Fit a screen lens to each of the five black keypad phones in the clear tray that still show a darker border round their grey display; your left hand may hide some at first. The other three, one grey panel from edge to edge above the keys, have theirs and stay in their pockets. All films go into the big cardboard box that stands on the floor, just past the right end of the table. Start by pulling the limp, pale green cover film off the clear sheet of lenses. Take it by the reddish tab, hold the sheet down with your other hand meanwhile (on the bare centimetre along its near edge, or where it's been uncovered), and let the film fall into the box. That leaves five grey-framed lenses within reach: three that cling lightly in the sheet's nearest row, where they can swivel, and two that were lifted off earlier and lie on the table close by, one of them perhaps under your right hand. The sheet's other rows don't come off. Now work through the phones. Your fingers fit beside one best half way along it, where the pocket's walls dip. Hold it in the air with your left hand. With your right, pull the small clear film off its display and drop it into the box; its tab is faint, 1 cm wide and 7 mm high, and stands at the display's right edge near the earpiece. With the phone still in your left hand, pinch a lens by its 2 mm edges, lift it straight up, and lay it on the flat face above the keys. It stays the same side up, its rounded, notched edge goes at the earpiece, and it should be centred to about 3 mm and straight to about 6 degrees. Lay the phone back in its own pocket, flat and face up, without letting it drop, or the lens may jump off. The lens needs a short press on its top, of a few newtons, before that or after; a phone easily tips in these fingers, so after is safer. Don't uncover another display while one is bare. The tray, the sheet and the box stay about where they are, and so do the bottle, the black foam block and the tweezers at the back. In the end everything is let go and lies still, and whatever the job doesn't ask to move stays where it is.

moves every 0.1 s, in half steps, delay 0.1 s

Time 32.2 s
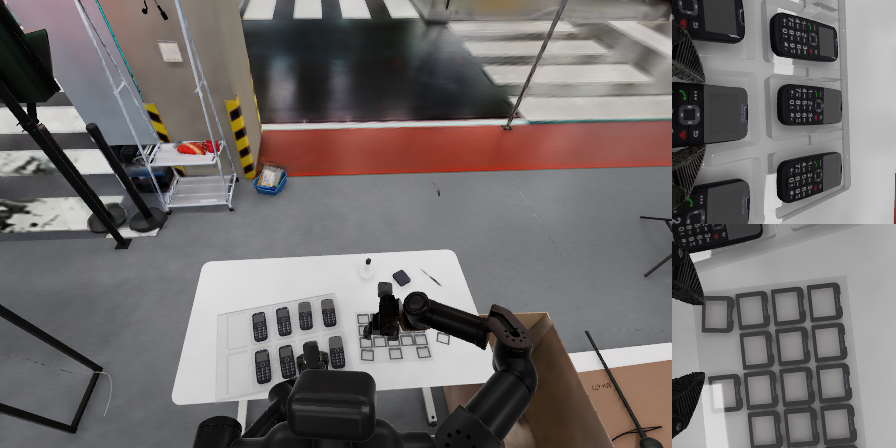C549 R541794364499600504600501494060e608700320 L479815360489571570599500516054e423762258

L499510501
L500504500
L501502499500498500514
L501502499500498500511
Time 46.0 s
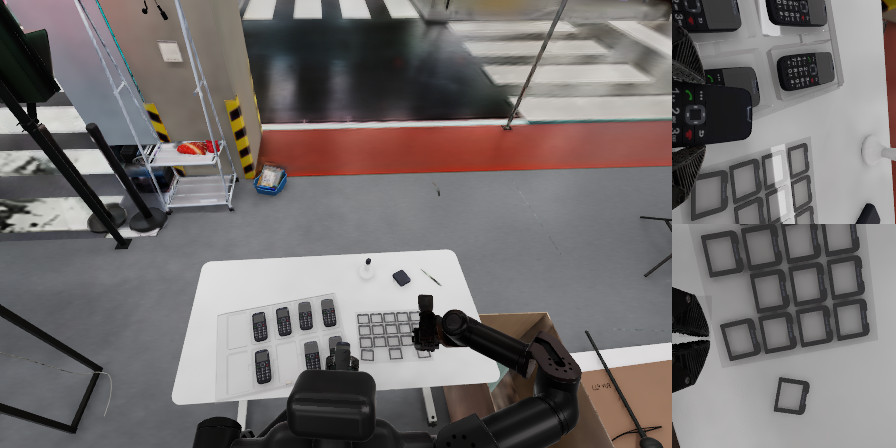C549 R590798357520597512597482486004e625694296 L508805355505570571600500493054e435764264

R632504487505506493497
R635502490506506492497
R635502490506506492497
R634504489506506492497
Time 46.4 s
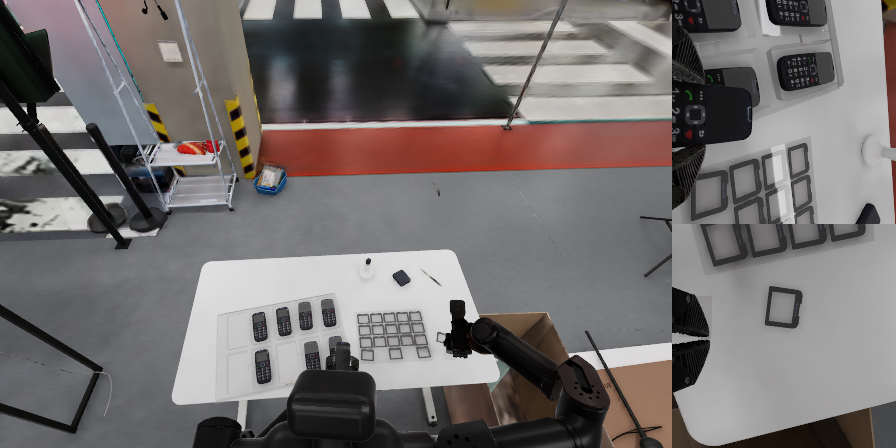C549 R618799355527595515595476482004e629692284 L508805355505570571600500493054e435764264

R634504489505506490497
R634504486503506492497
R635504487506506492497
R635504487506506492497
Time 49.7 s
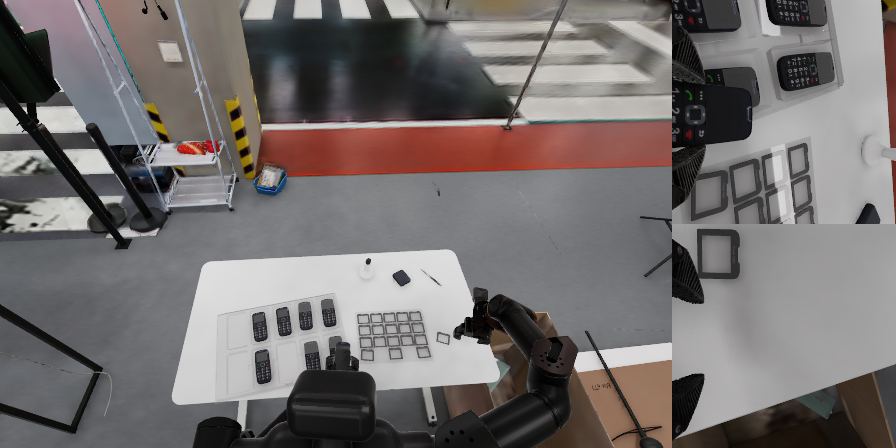C549 R622810371509599505596492473062e620699305 L508805355505570571600500493054e435764264

R408516533494502514500
R451508521495502507500
R476504509
R496502504
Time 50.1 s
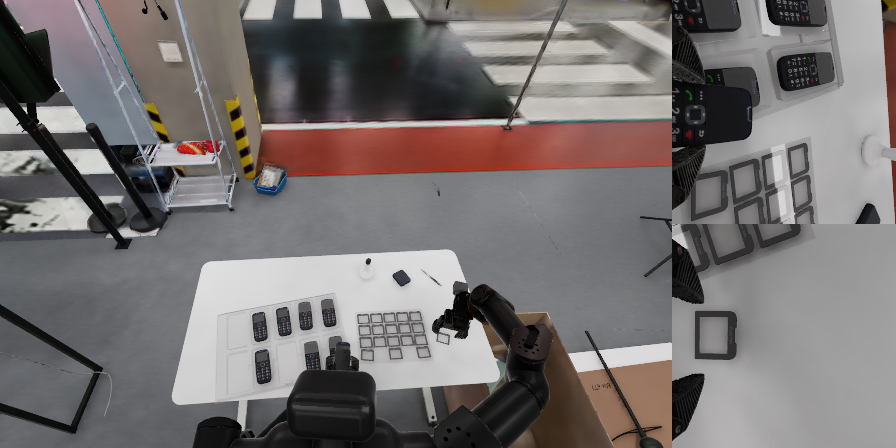C549 R609812376503600501596498472062e614702312 L508805355505570571600500493054e435764264

R497502503
hold
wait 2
R500510503
R500518503
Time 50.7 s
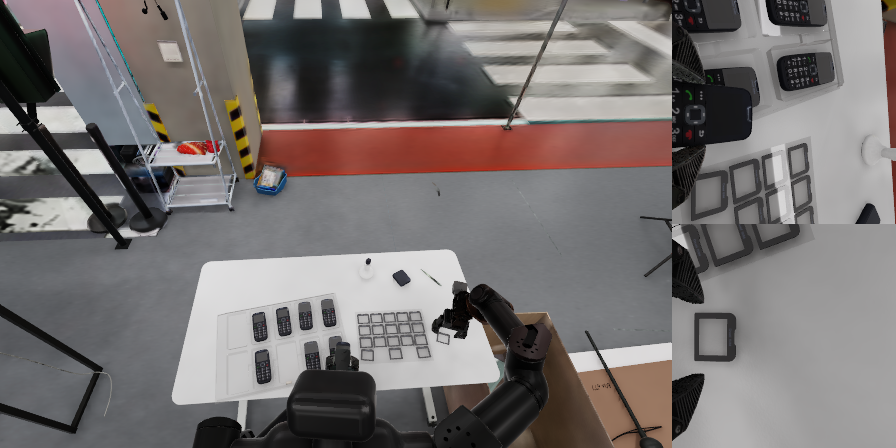C549 R609813376502600502596498472062e613703313 L508805355505570571600500493054e435764264

R500528503
R501536501
R501530499
R501520499
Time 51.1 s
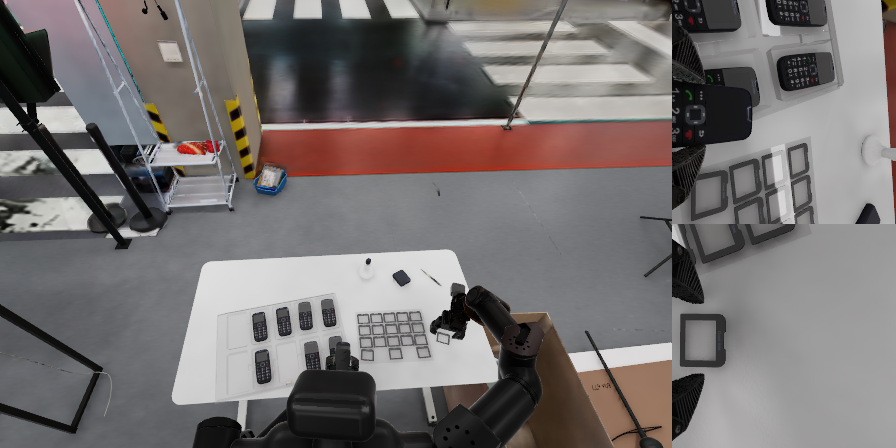C549 R609819377502600502596498472062e611705315 L508805355505570571600500493054e435764264

R503508500
R501504499
R501502499500500500477
R501502499500500500477
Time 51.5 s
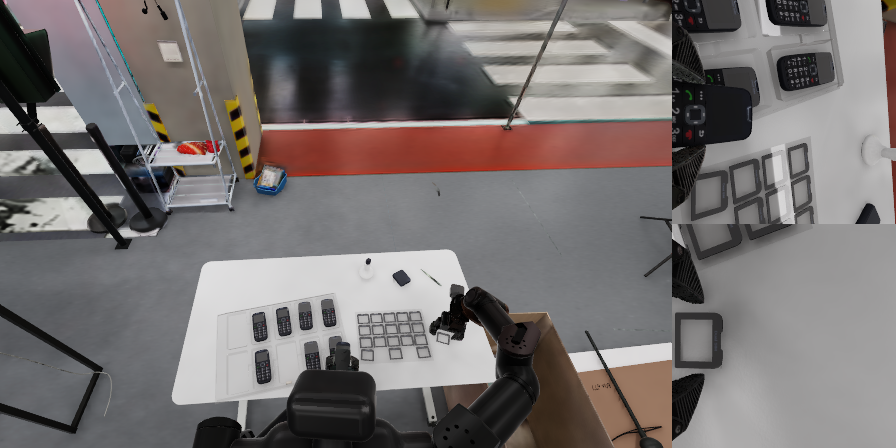C549 R609820377502600502596498472058e610706315 L508805355505570571600500493054e435764264

R501502499500500500482
R507504496499500499492
R507504496499500499493
R507504496499500499493
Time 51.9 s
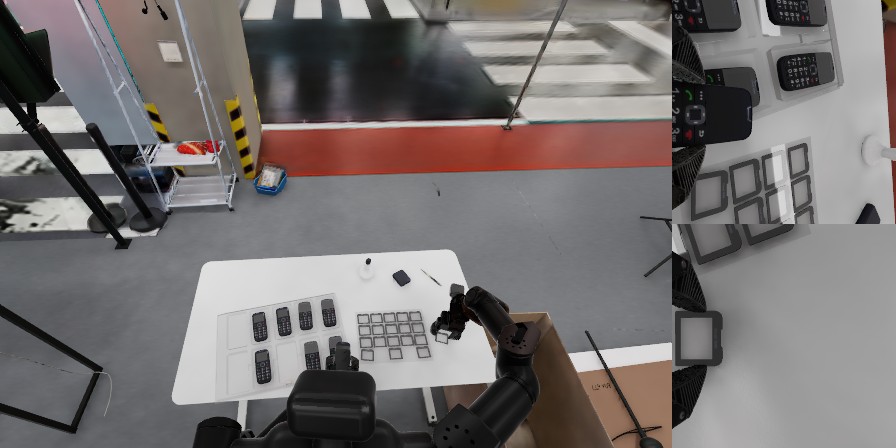C549 R608819377501600502596500472047e610706315 L508805355505570571600500493054e435764264

R507498496
R507490496
R504472496
R501458501
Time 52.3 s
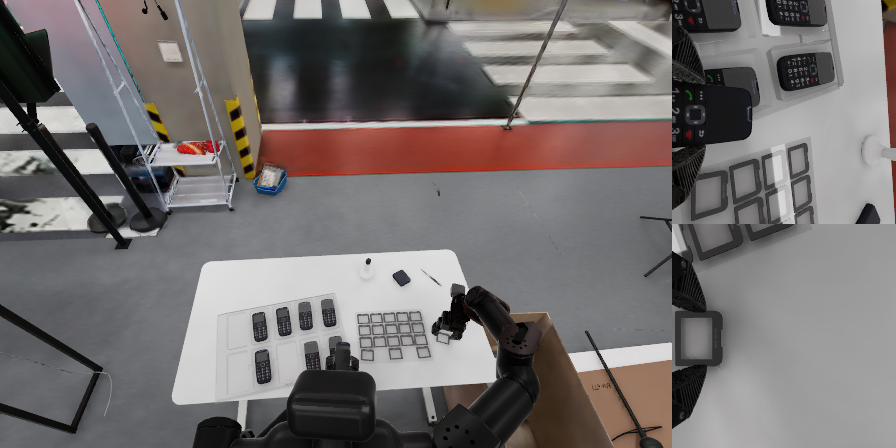C549 R609817376502600501596498472047e611705315 L508805355505570571600500493054e435764264

R500464506
R498474504
R500486500
R500494500
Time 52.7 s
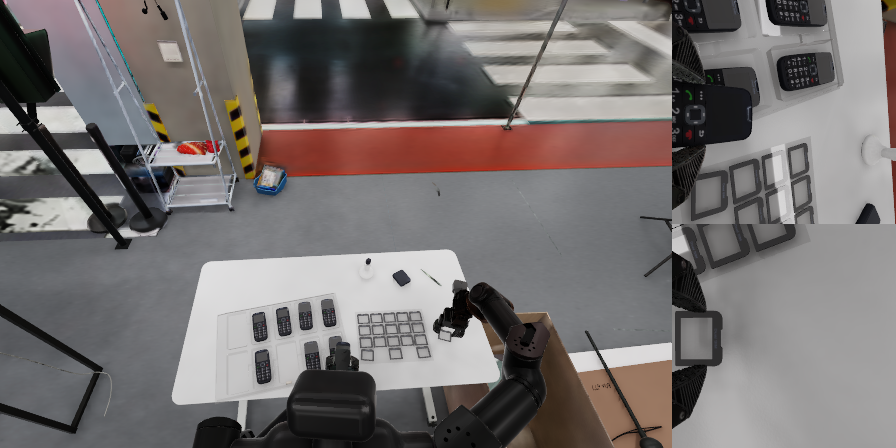C549 R609812377502600501596499472047e613703314 L508805355505570571600500493054e435764264

hold
hold
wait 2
R485496498
R469494496500498500490
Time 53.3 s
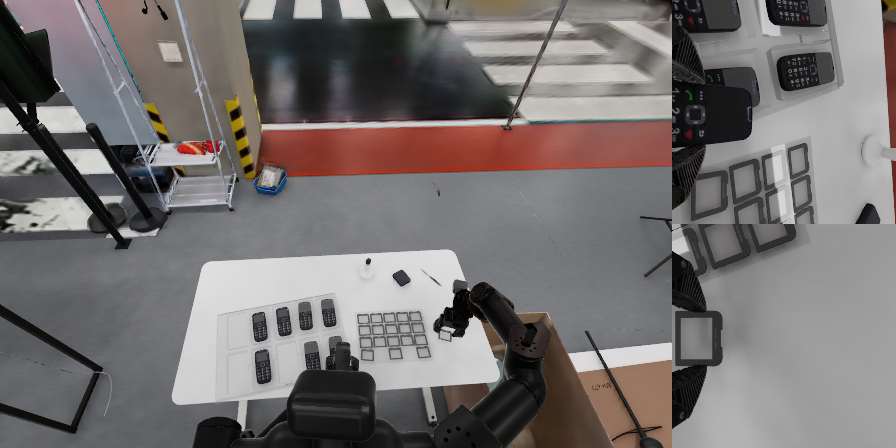C549 R608811377502600501596498472047e614702313 L508805355505570571600500493054e435764264

R433490489500494500490
R406486480500492500490
R388486475500488503490
R385484475500490503490
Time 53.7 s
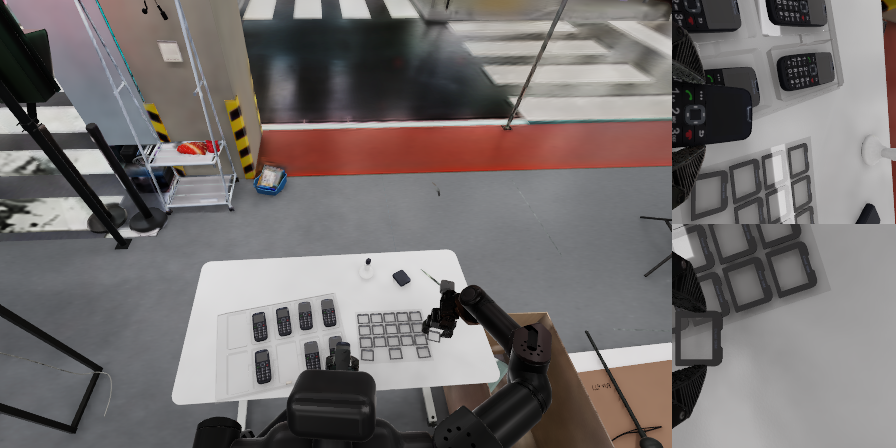C549 R592808374502600501597498476047e615702311 L508805355505570571600500493054e435764264

R384484474501490501490
R384484474500490500490e493520504
R381484474499490501490e485526511
R378484476498490504490
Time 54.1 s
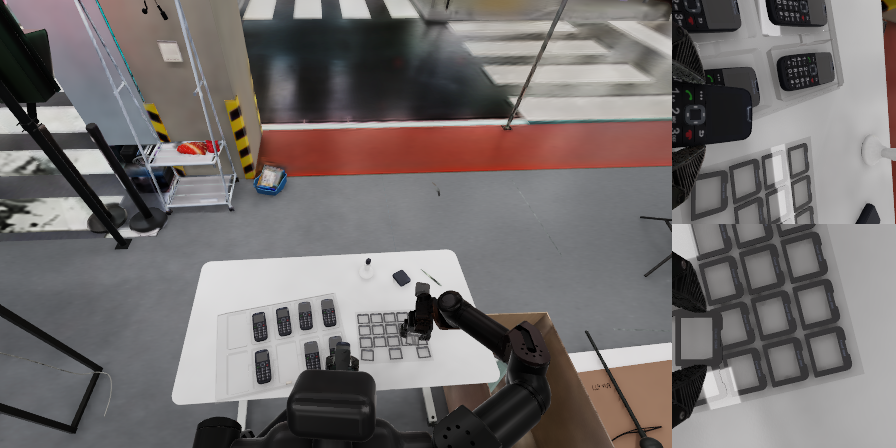C549 R569805369503600502598498482047e614704312 L508805355505570571600500493054e435764264

R382484475500490503490
R382484475501490501490
R381484474500488503490
R382484475499488501490
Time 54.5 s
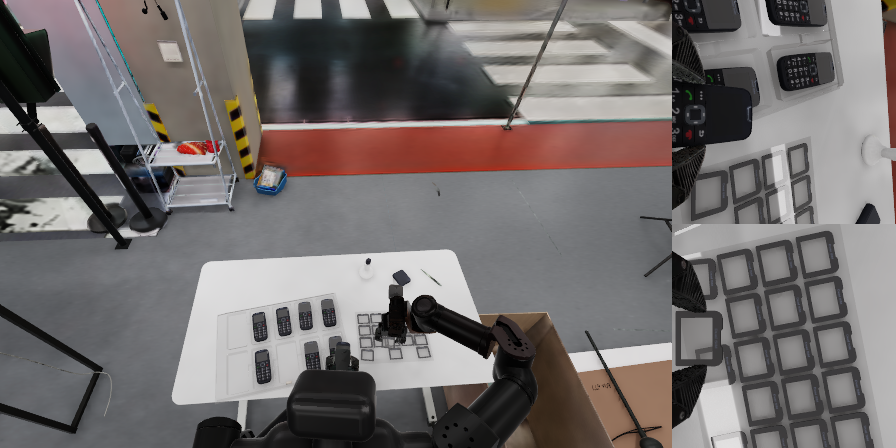C549 R545801364501600502599499488047e607708317 L508805355505570571600500493054e435764264

R388486478500492500490
R389488482500494503490
R399496487
R405500495
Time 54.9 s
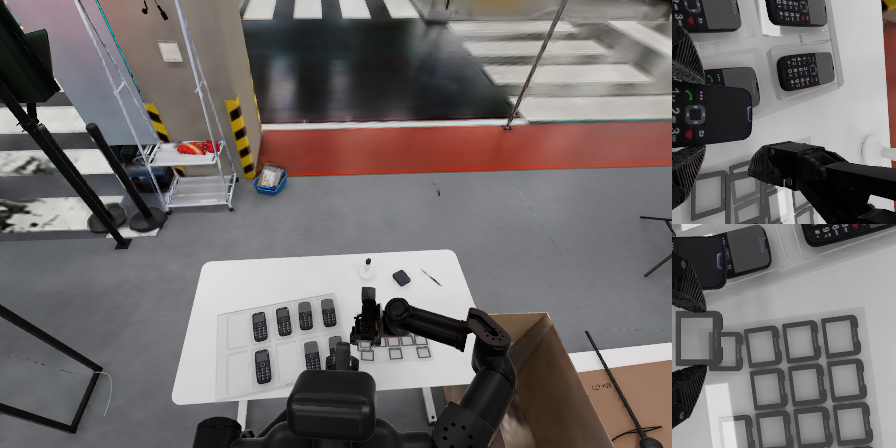C549 R523799361501600502600499492047e597711325 L508805355505570571600500493054e435764264

R421504499
R432504500e445494532
R460508501e464484525
R484508504
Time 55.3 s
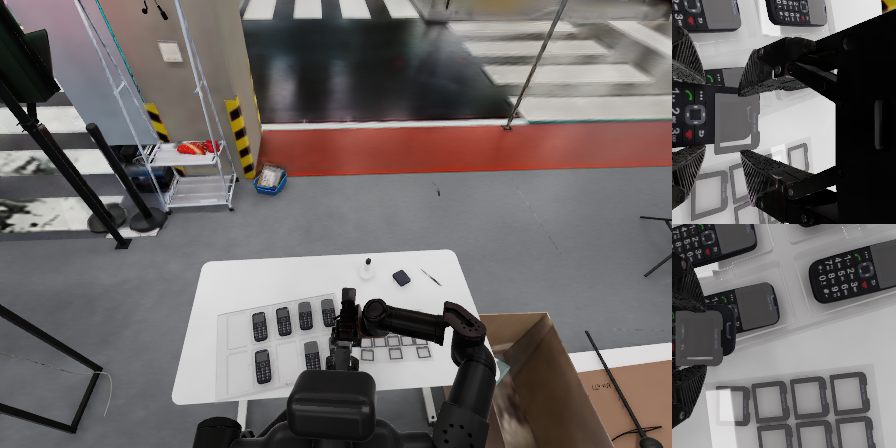C549 R509799361500600501600500493047e587713330 L508805355505570571600500493054e435764264

R500514503
R497518500
R499518499e491488508
R500516497e491482511
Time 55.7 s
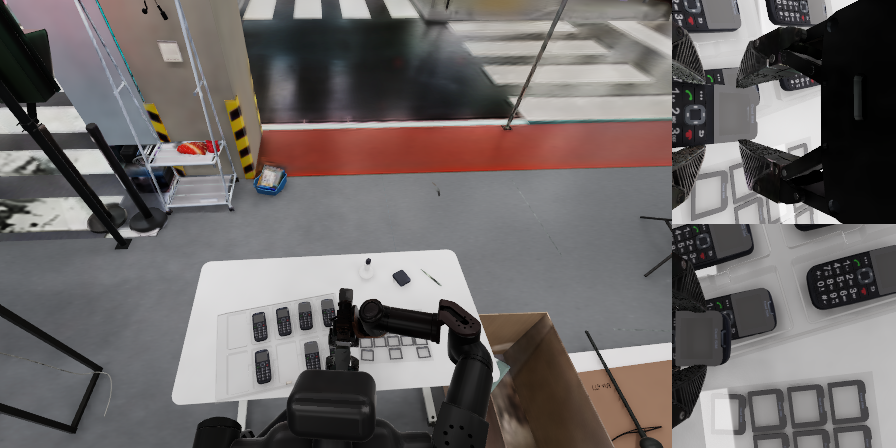C549 R508802360500600501600500492047e585712332 L508805355505570571600500493054e435764264

R504506504
hold
hold
hold
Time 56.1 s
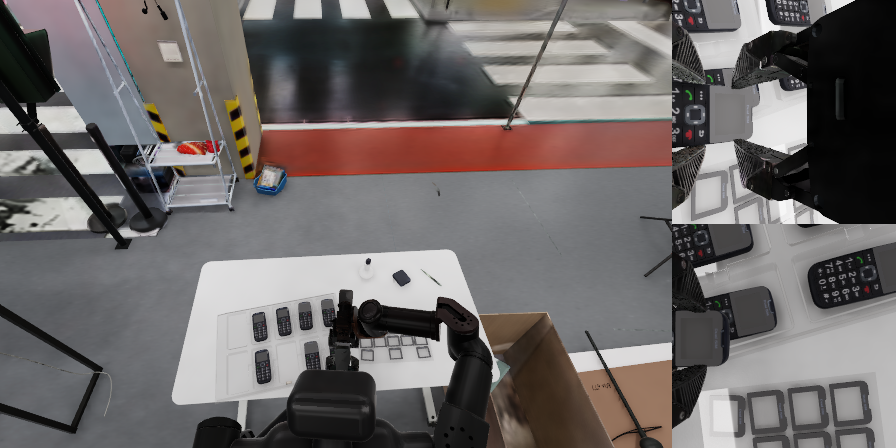C549 R509803361501600502600500492047e585710333 L508805355505570571600500493054e435764264

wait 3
R501502499
hold
R501502499500498500514
R500502500500498500514
R500500500500500500511
R500500500501500499505
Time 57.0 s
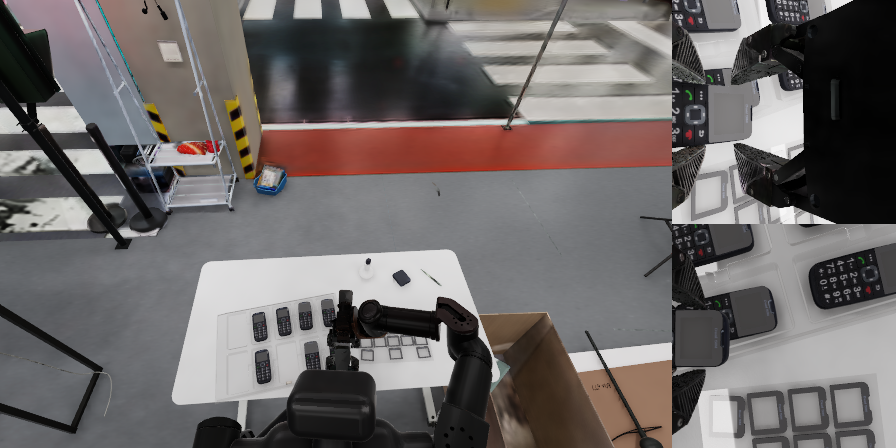C549 R509803361501600501600500493059e584710333 L508805355505570571600500493054e435764264

hold
hold
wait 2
R500492500
R501484501
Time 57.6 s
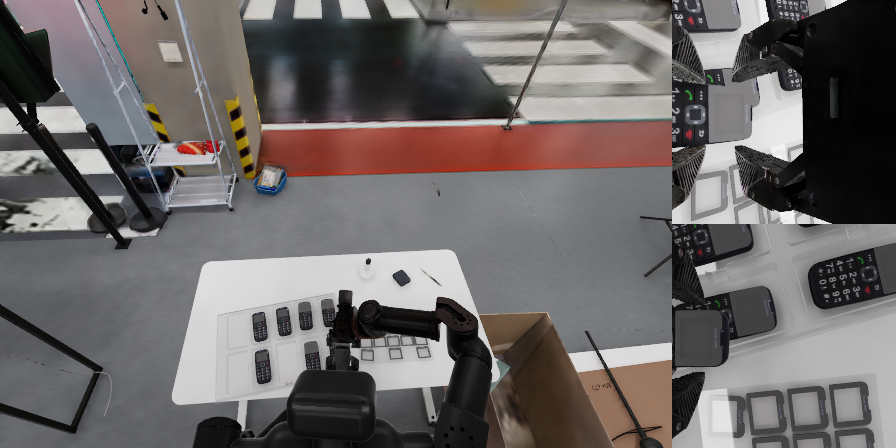C549 R509803361501600502600499493060e585709333 L508805355505570571600500493054e434764264

R505472506e507474505
R511464509e513468505 Le492498512
R543472515 L490500501500498500490e485498511
R574484513 L476502503500496500490
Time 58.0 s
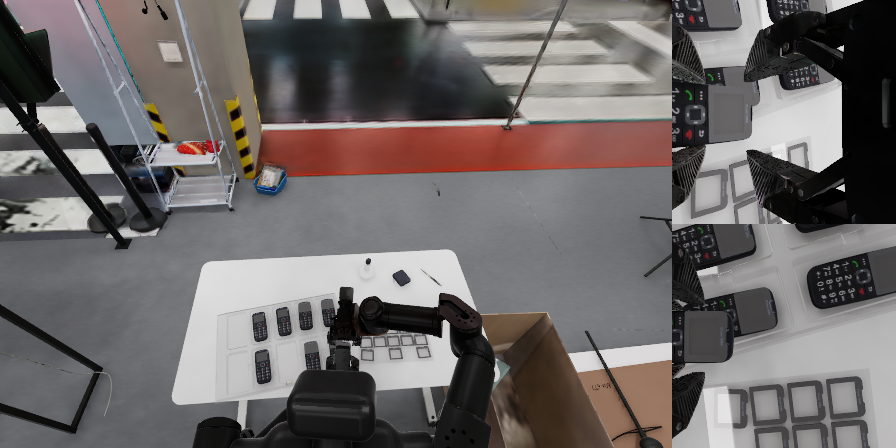C549 R512797362501600502600499494060e589705332 L508805355505570571600500494054e433764264

R603490514 L449502501500492500490
R611488515 L426502500500488500490
R606488514 L407504499499484501490
R593490512 L395502498499482501490
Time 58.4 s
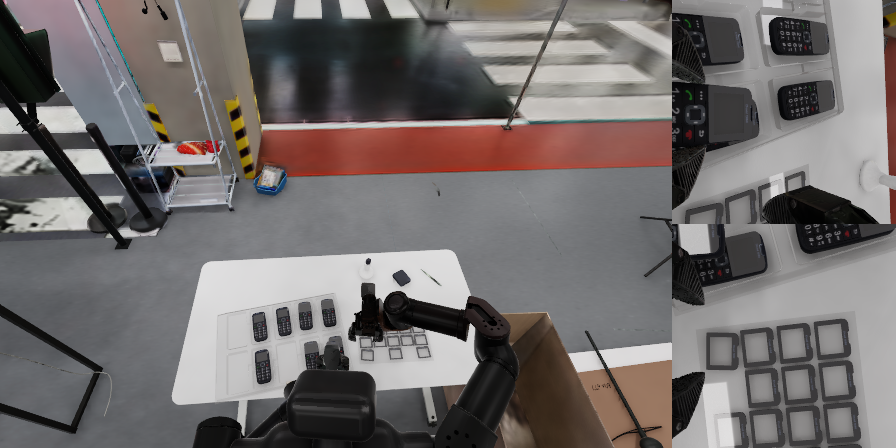C549 R533795364501600502600499493060e600701326 L494805355499570571600500501054e426762261

R558494507 L390502501500480500490
R532498506 L390502501500480500490e457482453
R510498502 L392504498499482499490e461480452
R506500503 L391504497499482499490
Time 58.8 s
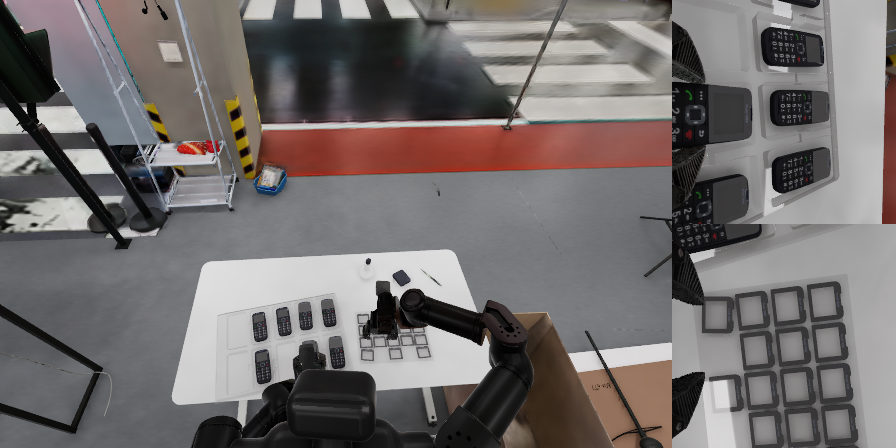C549 R541794365501600502600499493060e606699322 L472805356490570570599499515054e416759254

L407506499500484500490
L424510500499488501490
L453524497499492501490
L473534497
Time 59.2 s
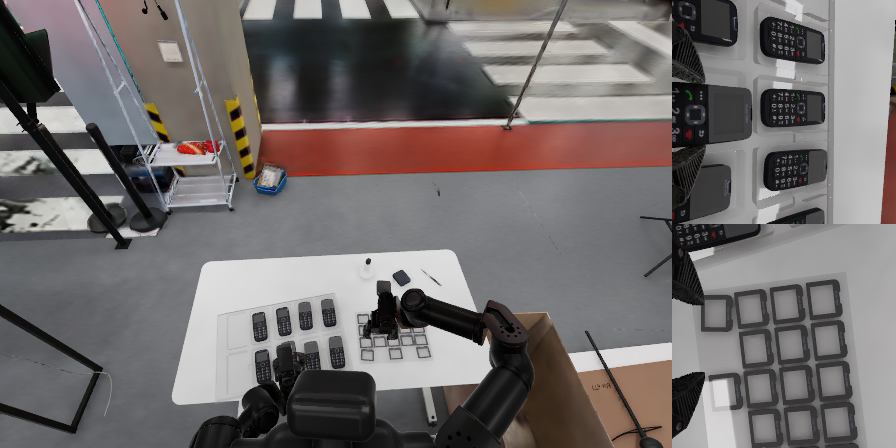C549 R541794365501600502600499493060e606699322 L457807357483570569597500524054e410756250

L492544494
L497542494
L500532494
L502524496
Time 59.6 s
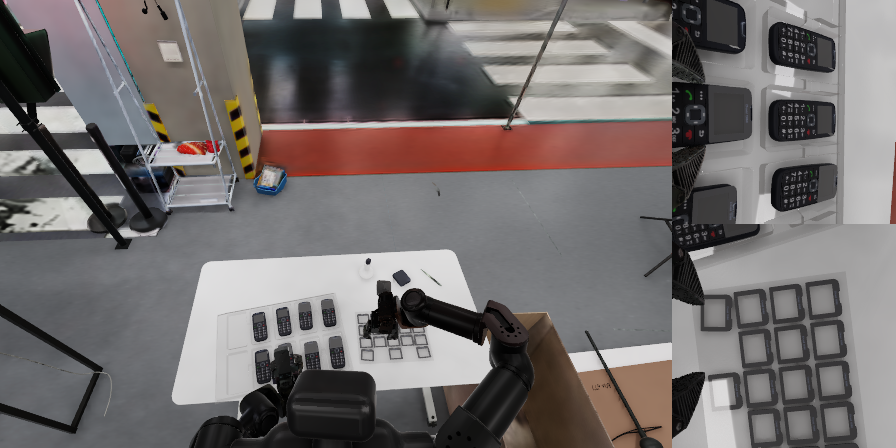C549 R541794365501600502600499493060e606699322 L455815356483570569597500524054e410756248

L502514496
L503508497e507502493
L503504497500500497514
L500504497499498499510
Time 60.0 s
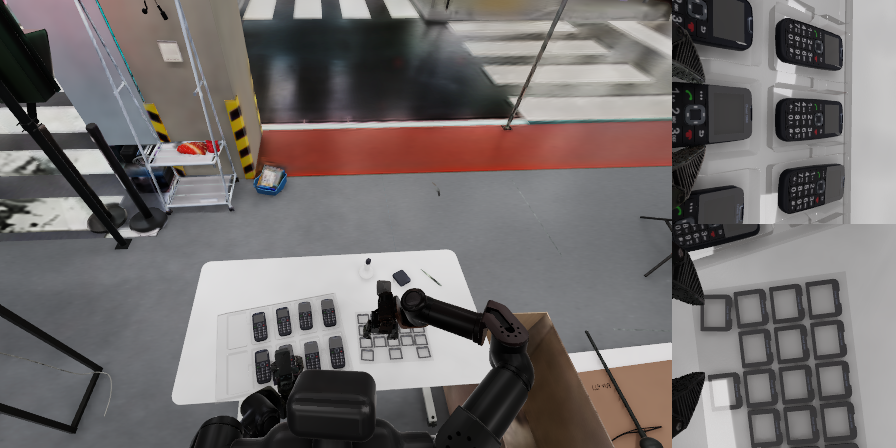C549 R541794365501600502600499493060e606699322 L456816356483570569597500524054e411756248

L499502499500498500508
hold
hold
hold
